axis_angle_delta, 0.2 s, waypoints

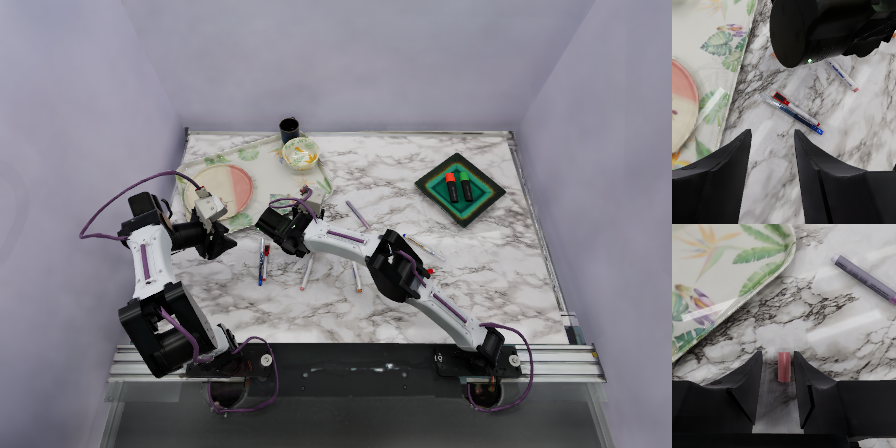R 385 111 25, 81 -27 -52, -31 -95 0, 32. L 270 309 160, 50 -70 -50, -81 -59 1, 42. Camera -160 54 966, 50 -1 -87, 0 -100 1

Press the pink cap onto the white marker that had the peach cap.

right position: -0.5 -0.4 -1.5; rotation: -0.96 -0.16 -0.23 2.2; gripper: 3.2
left rotation: -0.86 -0.47 -0.21 0.2; gripper: 4.3
